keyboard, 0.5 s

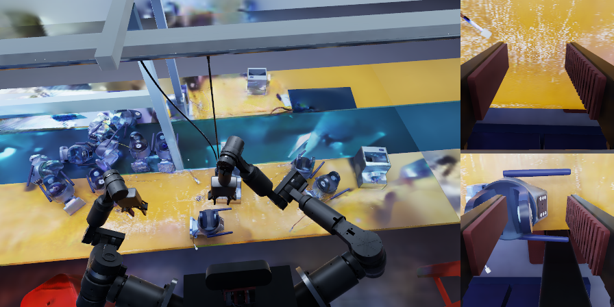R -63 1093 490, -10 99 8, 100 9 1, 49. L -462 1220 492, -2 100 0, 100 2 10, 48. Camera 1350, -2 83 56, 100 2 0

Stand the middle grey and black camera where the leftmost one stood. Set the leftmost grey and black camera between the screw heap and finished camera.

R> d127 f1 w80 e6 l1 L> d79 r49 w13 i3 j2 z2
